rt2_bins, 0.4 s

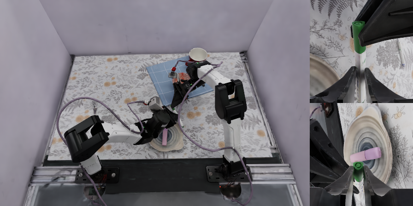R 311 -56 116, -33 85 -41, 53 -19 -83, 11. L 260 -68 96, 79 -46 -41, -1 -67 74, 11. Camera -179 13 943, 52 2 -86, -1 -100 -3

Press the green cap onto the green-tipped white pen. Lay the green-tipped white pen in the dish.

0 127 127 127 127 127 128 184 129 129 128 128 127 129 255
